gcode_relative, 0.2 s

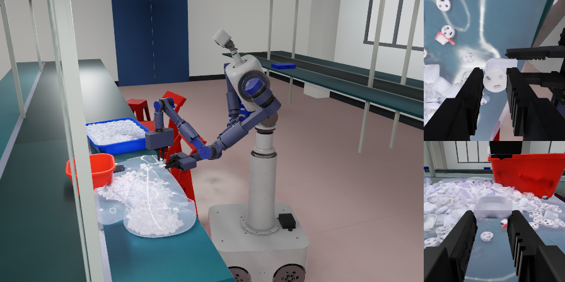R 544 224 62, 84 54 0, 54 -84 1, 21. L 569 232 115, 0 0 -100, -83 -55 0, 16. Base. Camera 427 2065 872, -7 -94 -34, -100 7 0

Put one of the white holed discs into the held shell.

T1 G91 G1 X0.0 Y0.0 Z0.0 A0.0 B0.0 C0.0 S0.0
T2 G91 G1 X-1.7 Y3.5 Z-8.8 A0.1 B-0.2 C-1.2 S9.4
